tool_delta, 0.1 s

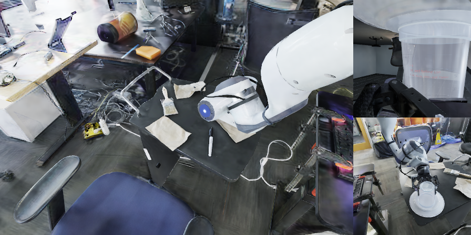R 305 516 706, 63 30 71, -75 2 66, 79. Camera 586, -1 69 72, 100 1 0

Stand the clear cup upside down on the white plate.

R532499488499511498459
